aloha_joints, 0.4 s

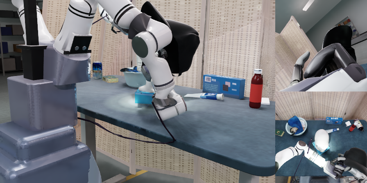R joints 16 -107 21 -33 -142 103 -151, 320 -230 262, 52 -4 86, 49 83 -26, 1, tips -5 98 107, -18 107 143, -24 77 90, -37 79 78, -57 77 76. L joints -109 -78 11 -70 -56 -79 -84, 253 -193 382, 40 -88 25, -71 -47 -53, 59, tips 7 87 131, 21 135 150, 24 78 82, 34 88 69, 51 86 60. Camera -539 -940 333, 70 68 -21, 70 -71 0
[-1.907, -1.357, 0.188, -1.220, -0.972, -1.374, -1.468, 0.59, 0.007, 0.087, 0.131, 0.021, 0.135, 0.150, 0.024, 0.078, 0.082, 0.034, 0.088, 0.069, 0.051, 0.086, 0.060, 0.279, -1.872, 0.367, -0.575, -2.484, 1.796, -2.631, 0.00, -0.005, 0.098, 0.107, -0.018, 0.107, 0.143, -0.024, 0.077, 0.090, -0.037, 0.079, 0.078, -0.057, 0.077, 0.076]

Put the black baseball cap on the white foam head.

[-1.905, -1.402, 0.138, -1.125, -0.949, -1.382, -1.532, 0.56, 0.007, 0.086, 0.132, 0.021, 0.135, 0.150, 0.024, 0.078, 0.082, 0.034, 0.088, 0.069, 0.051, 0.086, 0.060, 0.279, -1.872, 0.367, -0.575, -2.484, 1.796, -2.631, 0.00, -0.005, 0.098, 0.108, -0.018, 0.108, 0.143, -0.024, 0.077, 0.090, -0.037, 0.079, 0.078, -0.057, 0.077, 0.076]
